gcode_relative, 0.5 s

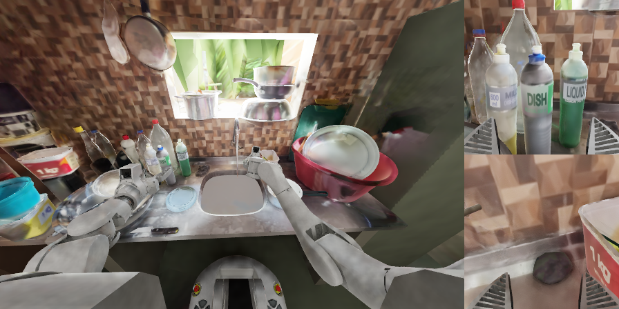R 607 -102 198, 86 -10 -50, -17 -98 -11, 80. L 375 377 308, 97 12 -23, 12 -99 -1, 104. Base. Camera -117 27 678, 86 0 -50, 0 -100 0

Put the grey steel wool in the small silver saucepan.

T1 G91 G1 X11.6 Y-7.2 Z-3.8 A-2.8 B0.1 C0.1 S81.3
T2 G91 G1 X0.0 Y0.0 Z0.0 A0.0 B0.0 C0.0 S103.7
